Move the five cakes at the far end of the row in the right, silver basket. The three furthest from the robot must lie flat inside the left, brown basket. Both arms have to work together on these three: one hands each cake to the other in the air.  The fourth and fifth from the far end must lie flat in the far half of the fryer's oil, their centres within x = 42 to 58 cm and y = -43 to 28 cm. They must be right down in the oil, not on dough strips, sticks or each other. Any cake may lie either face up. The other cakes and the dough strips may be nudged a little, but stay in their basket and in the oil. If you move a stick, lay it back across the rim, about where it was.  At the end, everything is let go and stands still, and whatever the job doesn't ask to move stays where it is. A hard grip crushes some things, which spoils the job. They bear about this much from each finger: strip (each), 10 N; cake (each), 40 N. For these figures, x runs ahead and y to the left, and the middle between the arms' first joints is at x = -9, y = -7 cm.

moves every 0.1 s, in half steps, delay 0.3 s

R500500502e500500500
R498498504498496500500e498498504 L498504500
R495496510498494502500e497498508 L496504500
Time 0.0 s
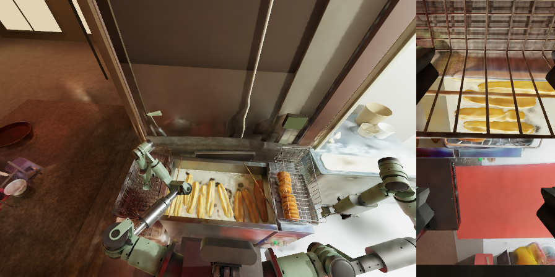C549 R651704308498600499600502493077e710664288 L412763376500600499507501600077e457737356

R493492519498492504500e495496512
R492490527498488504500e493494517
R488488533498486504500e491492521
R487486539500484506500e490492525
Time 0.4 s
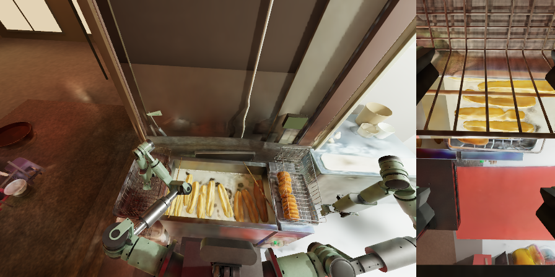C549 R650703311496600499600504497077e709664289 L412763376500600499507501600077e458736356

R485486545500482506500e488494529
R486488551498482506500e486492531
R484488557499480508500e484492533
R485488563501478508500e483494537
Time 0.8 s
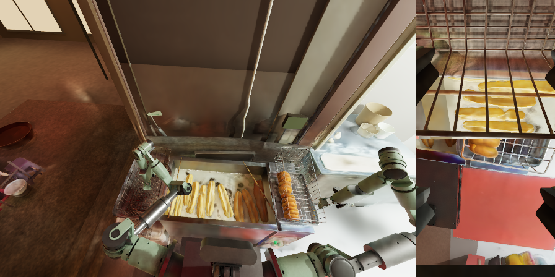C549 R647699320491600500599509510077e707662294 L412763376500600499507501600077e458736356

R485490567500476506500e481494540
R485494569500476506500e479496542
R487496573501476508500e479500542
R490502577501476508500e477500544
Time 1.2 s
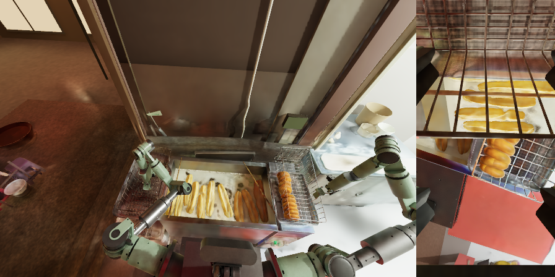C549 R644696335486599499595514528077e704661302 L412763376500600499507501600077e457737356

R490506579500476506500e475502546
R492512577500476506500e473504546
R494518579500476506500e473506546
R498526578500476504500e471508546
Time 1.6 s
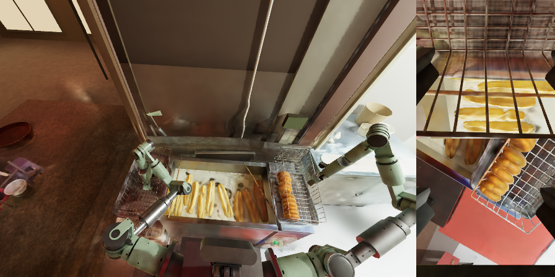C549 R641695352480598498586518547077e699661311 L412763376500600499507501600077e457737356

R498530576500476504500e469510546
R501538572498476504500e469512546
R503544568498476502500e467514545
R507548564500476500500e469516542
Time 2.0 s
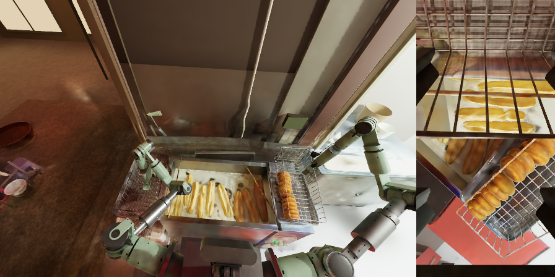C549 R641699369476597496574521563077e693662321 L412763376500600499507501600077e457737356

R508552560498476502500e467520543
R508558554496478502500e467522541
R509560545496478500500e469520536
R513560539496478500500e468522534
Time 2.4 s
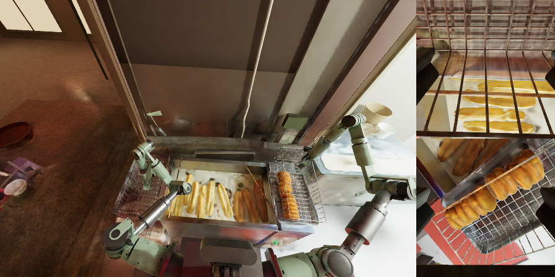C549 R642708384476597492560522577077e686665330 L412764376500600499507501600077e457737356

R512562533496480500500e470524532
R512564527494482500500e470524530
R514562521494480498500e470522528
R513560517494482498500e474522526
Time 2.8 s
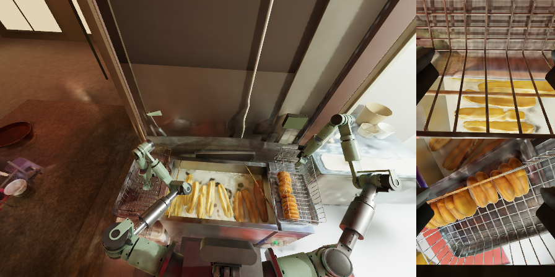C549 R645721394477596486546523586077e680670337 L412764376500600499507501600077e457737356

R511556511494484500500e476522522
R513552507494486500500e479520518
R512548503494486500500e481518515
R510542501494488500500e483518513
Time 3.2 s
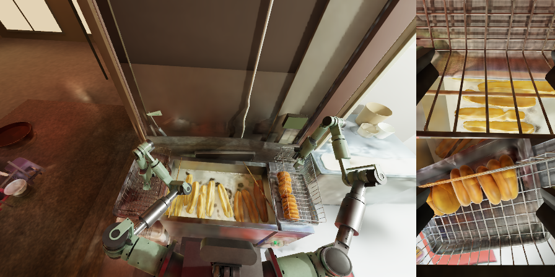C549 R648733398479596480532526591077e674674343 L412764376500600499507501600077e457737356

R508534499496492500500e487516511
R506528498496494500500e492512507
R504522496496494498500e490508507
R502514496e494506504
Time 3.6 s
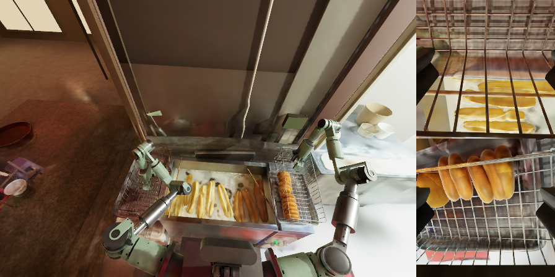C549 R650741399480595475524529593077e670677346 L412764376500600499507501600077e457737356

R500506498e498502500
hold
hold
R500502498
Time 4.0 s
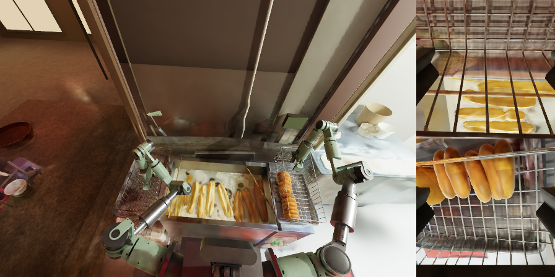C549 R651744399481595473522530593077e669679346 L412764376500600499507501600077e457736356

R500502498
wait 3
R498512500500500500495 L502488500
R496522502498500500495 L500476500
R496524502498500500495 L500472500
R496524502498500500490 L500472500e519460511
R496526504498500500490 L500472500e527454510
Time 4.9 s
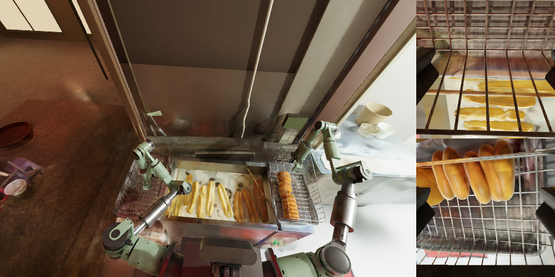C549 R650746399481594473522531593073e669680347 L412761376500600499507501600077e458734357

R494526504498500500490 L502470502
R496524502498500500490 L500474502
R496520502500500500490 L500476500
R496518502500500500490 L500478500e522460504
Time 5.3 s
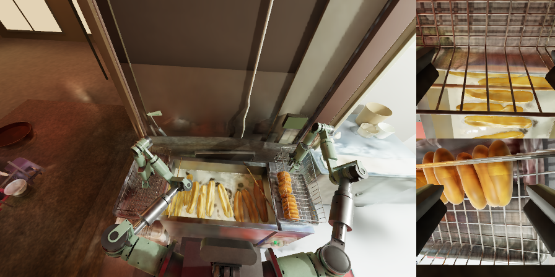C549 R649752400481594471522532592059e667682348 L412755376500600499507501600077e460728360

R498516502498500500490 L500482502e528458502
R498514502498500500491 L502480502
R496514502500500500494 L500482500
R498514502 L500486500
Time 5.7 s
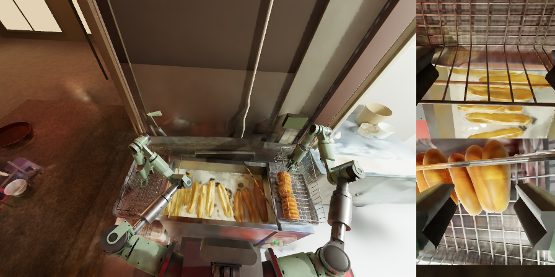C549 R649756400481594471522533592045e666684349 L412751376500600500507500600077e461722361

R498512502 L500488500e520470499
R498510500 L500488500e524466498
R498510500 L502488502
R498508500498500500500e488502505 L502492502
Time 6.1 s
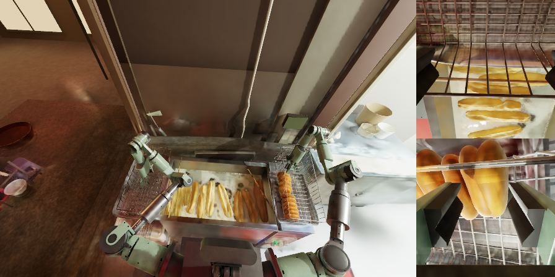C549 R648758401482594471522533592038e665686350 L411748376500600499507501600077e462718362

R498504500e490500505 L500492500
R498504500 L500492500
R500504500 L500492500e512480499
L500492500e514478497
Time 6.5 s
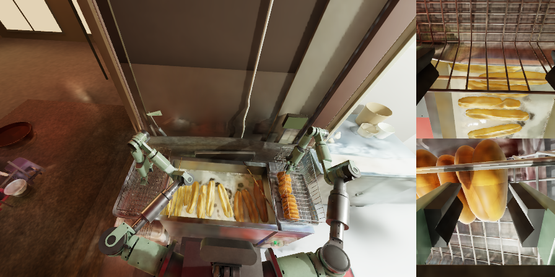C549 R648761401481593470522534591038e664687350 L412746376500600499507501600077e465714362

R500502498 L502492500
R500502498 L500494500
R500504500 L500496500
L500496500
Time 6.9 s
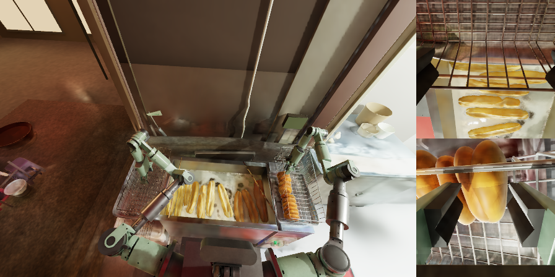C549 R648761401481593470521534592038e664687350 L412744376500600499507501600077e466711362

R500502500 L500496500
L500496500
R500502498
R498504498
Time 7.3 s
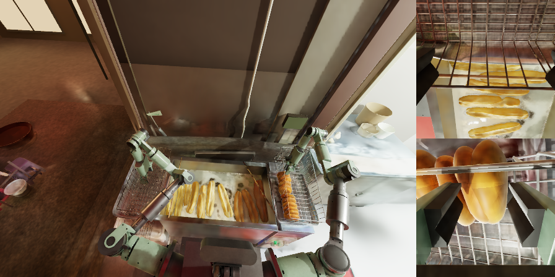C549 R648761401481594470521534592038e665687350 L412744376500600499507501600077e466711362

R500504500
R500504498 L500498500e508490497
R500504498 Le508490497
R500504500
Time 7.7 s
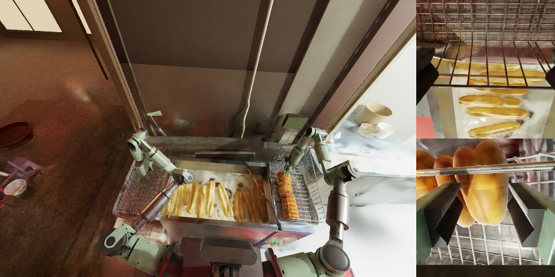C549 R647762400482593470521534592038e665688350 L412743376500600499507501600077e466710362

hold
R500502500500500500495
R500500500500500500495
R500500500500500500493
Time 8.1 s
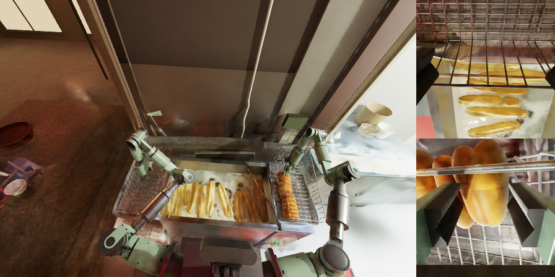C549 R648763400482594470521534592038e665688349 L412743376500600500507500600077e466709362

hold
hold
hold
hold
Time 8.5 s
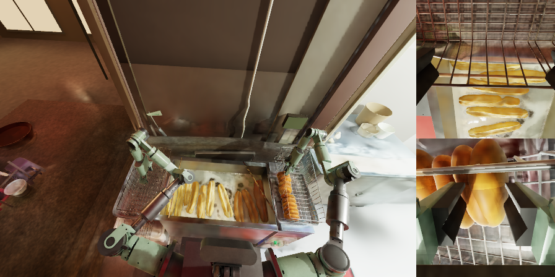C549 R648763400482593470521534592031e665688349 L412743376500600499507501600077e467709362

hold
R500500500500500500495
R500500500500500500495
R500500500500500500490
R500500500500500500490
R500500500500500500492
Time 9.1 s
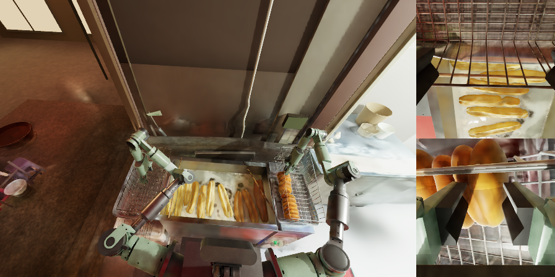C549 R648763400481593470521534592025e666688349 L412743376500600499507501600077e467709362

hold
hold
hold
R500500500500500500490
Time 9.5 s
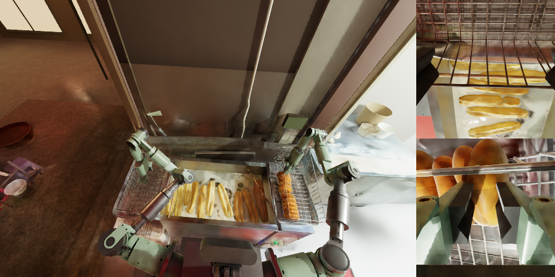C549 R647763400481593470521534592018e666688349 L412743376500600499507501600077e467709362

R500500500500500500490
R500500500500500500493
hold
hold
hold
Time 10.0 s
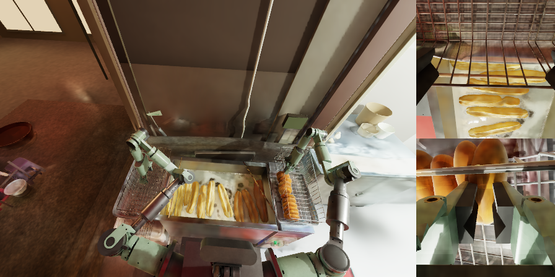C549 R647763400481594470521534592012e666688349 L412743376500600499507501600077e467709362

R500496504502500500504
R503494510506500500500
R505494512508500499500
R505494512506500500500
R507494512506500502500
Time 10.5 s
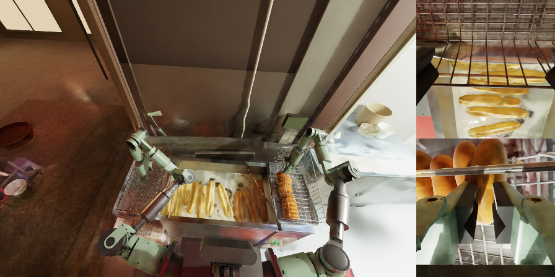C549 R647762401482594471521533592011e666688349 L412743376500600499507501600077e467709362

R511492511506500502500
R517488511506500500500
R519484509506500500500
R512490505
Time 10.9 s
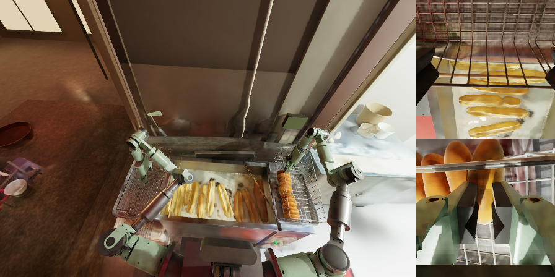C549 R649761403481595476521528594011e669687348 L412743376500600499507501600077e467709362

R512488503
R516482503502500500500
R514476503
R510474503
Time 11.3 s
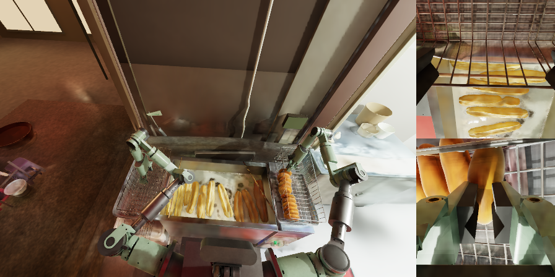C549 R653759405481596479522525594011e670685347 L412743376500600499507501600077e467709362

R506472502504500502500
R502472500504500506500
R504472500505500508500
R500482500
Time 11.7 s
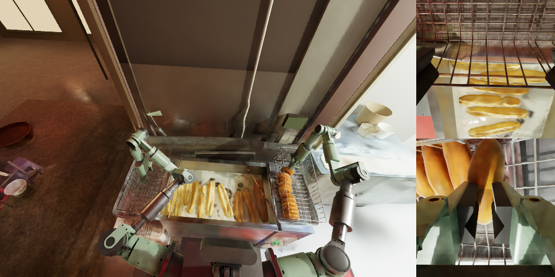C549 R655754405481596480521524595011e670683346 L412743376500600499507501600077e467709362

R500482500502500504500
R502474500502500506500
R502470500505500508500
R502480500
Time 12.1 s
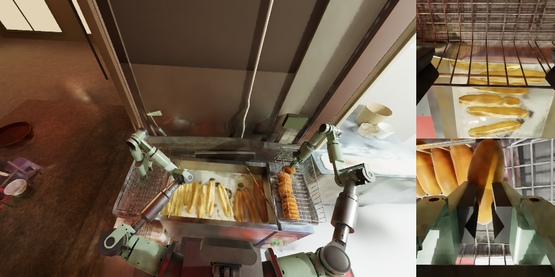C549 R655749405477596482521522595011e673681344 L412743376500600499507501600077e467709362

R502482498502500504500
R500474498502500506500
R502470500505500508500
R502480500504500506500
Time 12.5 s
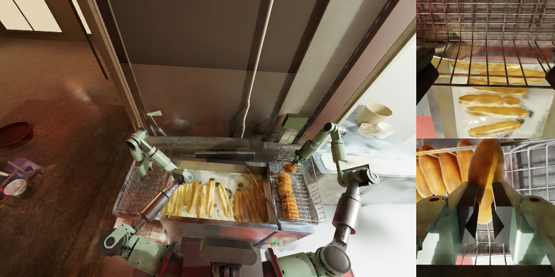C549 R655744405473595485520521596010e675679343 L412743376500600499507501600077e467709362

R502482500502500504500
R500474500502500506500
R500470500505500508500
R502482500
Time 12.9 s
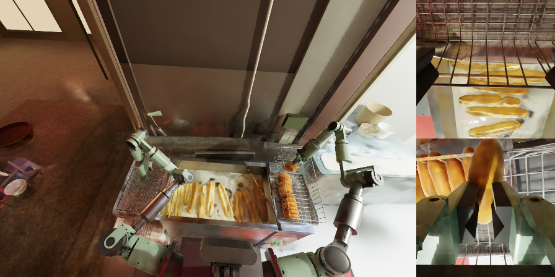C549 R656739405469594487519520596010e677678342 L412743376500600499507501600077e467709362

R502482500502500504500
R502474500502500506500
R502470500504500506500
R500480498
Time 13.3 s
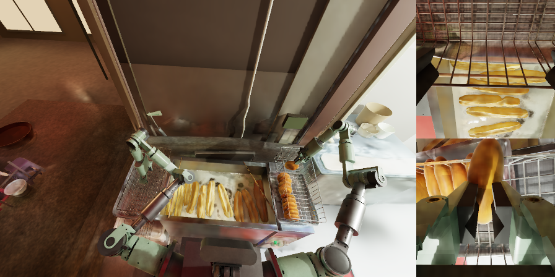C549 R656735405466593489518518597010e677676341 L412743376500600499507501600077e467709362

R500494500
hold
hold
hold
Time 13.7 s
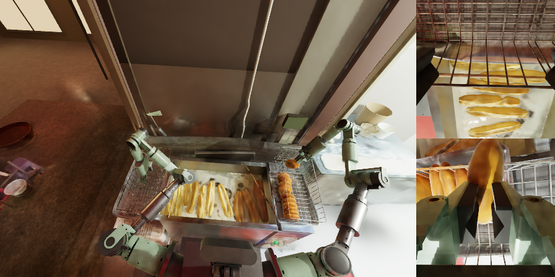C549 R656731404463592491518517597010e678675340 L412743376500600499507501600077e467709362

hold
R481500511502500502500e494502506
R425504544508500503500e474508522
R349508579515498507500e445516540
R273506597517494515500e416522556
R208498588518494525500e396530562
R159484557514496533500e388536556
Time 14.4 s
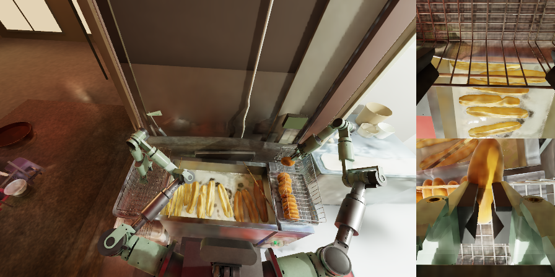C549 R640731414460592497518511598010e671677344 L412743376500600499507501600077e467709362

R297488521505496520500e430522531
R291476495502496524500e426522528
R193452470497500540500e398534532
R297470465496494526500e431524519
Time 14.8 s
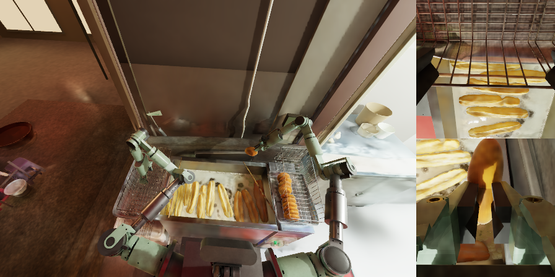C549 R582728427444583503513505599010e652683355 L412743376500600499507501600077e467709362

R326466449494496525500e435520513
R276444426486500533500e419528512
R299444417484494531500e419524510
R386464446489496519500e452514504
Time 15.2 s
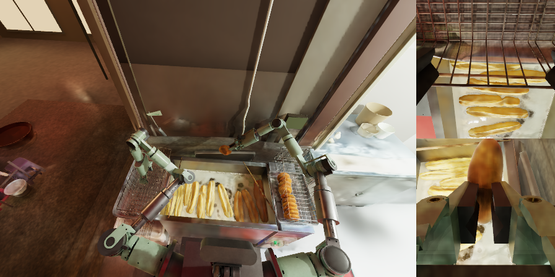C549 R534721421427568502513512598010e636687359 L412743376500600499507501600077e467709362

R458488477496498506500e482506501
R494498496
hold
hold
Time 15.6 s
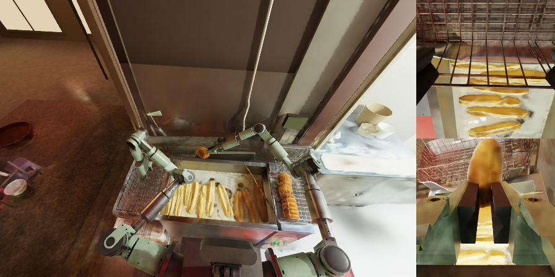C549 R505712408418556494507520598010e625691361 L412743376500600499507501600077e467709362

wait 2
L500500502e500500500
L501500510502506500500e498500500
L504498522506512498500e496500502
L504498532508518497500e494500502
L507500540510524497500e494500502
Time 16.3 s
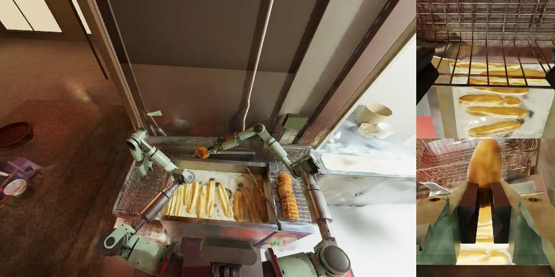C549 R505712408418556494507520598010e625691361 L412743376500600500509500600077e466709362

L510500547512528497500e494500504
L514496555514534497500e492500505
L519496563514538495500e488500507
L523494566516542495500e488500507
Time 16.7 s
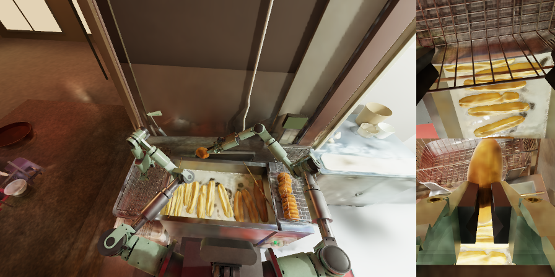C549 R505712408418556494507520598010e625691361 L413742385503600507526492596077e465709363

L529492568518546495500e488502507
L535490570520548495500e486502507
L541488569520550495500e486502507
L549486569522554494500e486500507
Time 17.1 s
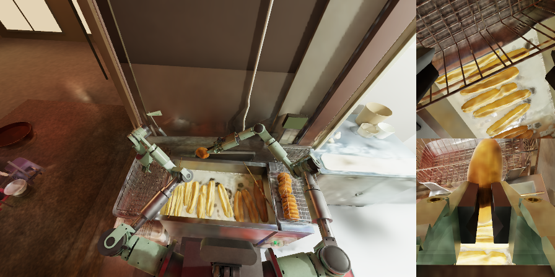C549 R505712408418556494507520598010e625691361 L418741400510598518555480581077e463709364

L555482564522558494500e484500507
L560480558522558494500e483500509
L564478551523558492500e482502507
L568478545523560492500e483500509
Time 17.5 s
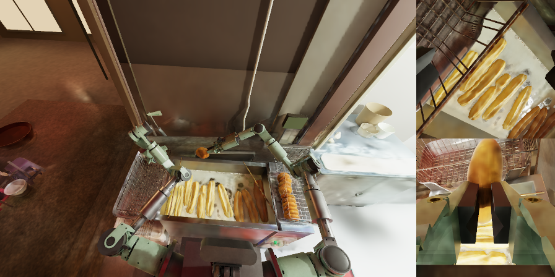C549 R505712408418556494507520598010e625691361 L429737414523594526582467547077e460709366

L571476537523560492500e482500507
L574472527525560490500e482500507
L574472519525560490500e482500507
L575472511523560488500e480500507
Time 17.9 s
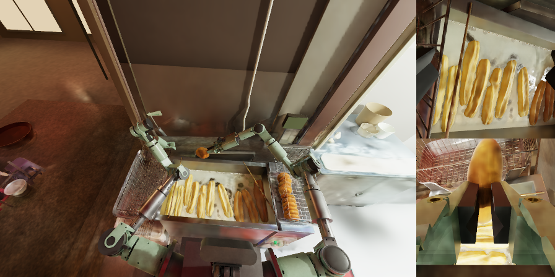C549 R505712408418556494507520598010e625691361 L442733423539588528591458505077e457709367

L572470501523558488500e480500507
L566468493525556488500e482502507
L563470487523554486500e484502505
L559470480523550486500e484502505
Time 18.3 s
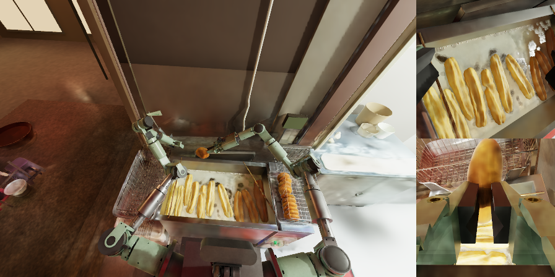C549 R505712408418556494507520598010e625691361 L460726427559578521575456451077e453709369

L552468476523548484500e486502505
L546472473519546485500e484500505
L540472469519542485500e486500505
L534472469519538487500e488502503
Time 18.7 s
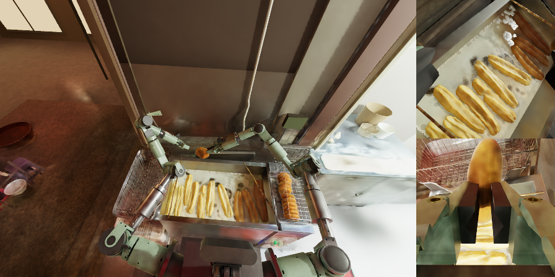C549 R505712408418556494507520598010e625691361 L473719423572568508545462419077e449709370

L528474470515534487500e488500505
L522478472513530487500e490500503
L518480475513526487500e490502503
L514484477509522489500e492502503
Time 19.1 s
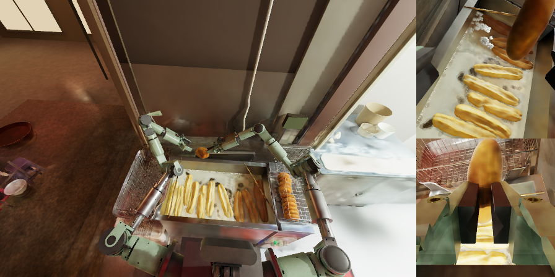C549 R505712408418556494507520598010e625691361 L480714417579561495518470406077e447709371

L509488481507516491500e494500502
L507490487506512494500e496500500
L504494494504506498500e496500500
Le498500500
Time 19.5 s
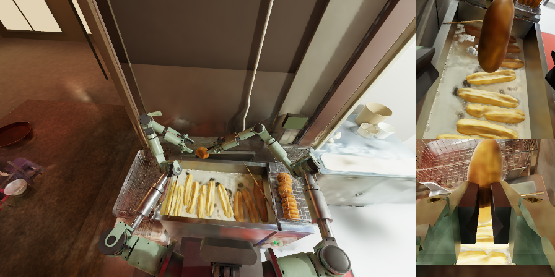C549 R505712408418556494507520598010e625691361 L484710411582555484496478403077e445709372

hold
hold
hold
hold
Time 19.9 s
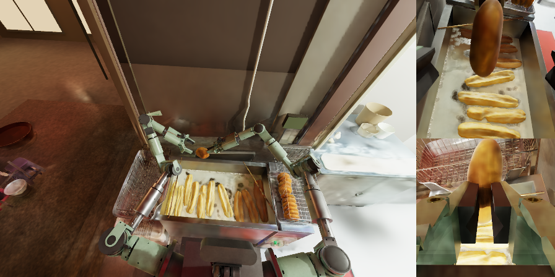C549 R505712408418556494507520598010e625691361 L484709410582554483493480402077e445710372

L510506503500500500495
L517510507500500500495
L517510507500500500490
L514510503500500500490
L514510499500500500490e492520499
L512508497500500500490e490520499
L510510497500502500490
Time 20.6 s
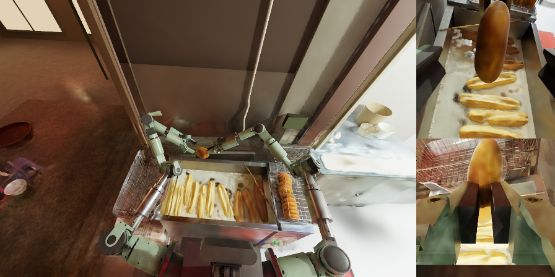C549 R505712408418556494507520598010e625691361 L487710411583554483493480402067e445711371

L510508497500500500490
L510506497
L510506497
L508506499e488514499
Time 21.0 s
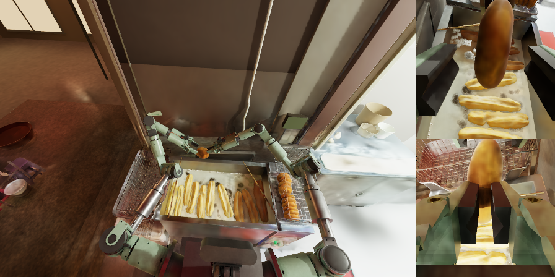C549 R505712408418556494507520598010e625691361 L490713411582554483493480402048e444714371

L508506499e486514501
L506504498
L506504498
L506504500
